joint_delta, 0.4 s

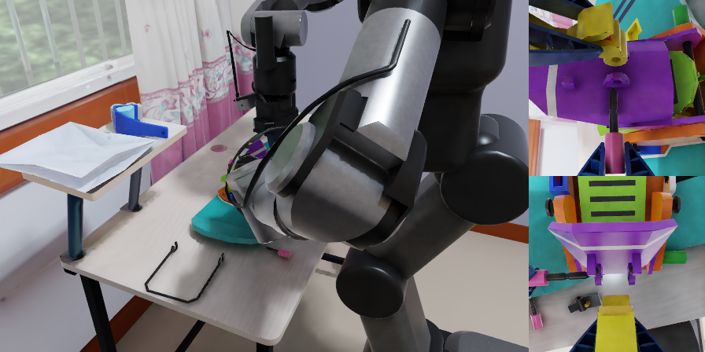R joints -88 -32 86 -105 -82 75 19, 254 8 152, -6 1 -100, -23 -97 0, 20. L joints -7 59 -50 -108 -33 -14 91, 294 71 115, 41 -83 -39, -54 12 -83, 12. Camera -64 816 601, 35 -79 -50, -91 -41 0

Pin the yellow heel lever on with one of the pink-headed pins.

R512477500482517473453480 L500500500500500500500488
